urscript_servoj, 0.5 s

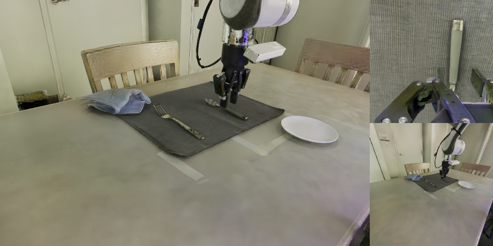R joints 1 37 -4 -109 5 146 -11, 623 -40 37, 0 0 -100, -4 100 0, 43. Camera 199 512 330, 65 -59 -48, -65 -76 5
servoj([0.0096, 0.6416, -0.0756, -1.9093, 0.0905, 2.5567, -0.1945])
rq_move(131)

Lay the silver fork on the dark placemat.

servoj([0.0074, 0.6953, -0.0714, -1.8687, 0.0940, 2.5700, -0.2034])
rq_move(130)
